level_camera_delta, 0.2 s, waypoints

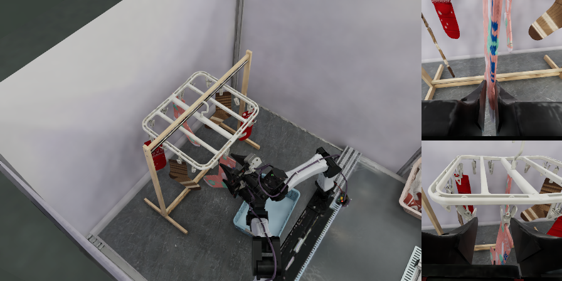R 64 1133 678, -70 -22 69, 71 -4 70, 55. L 66 1340 706, -70 -8 71, 71 1 71, 11. Camera 1563, 0 83 56, 100 0 0

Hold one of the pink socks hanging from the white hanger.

R501500500499501500499 L500502500500501499489
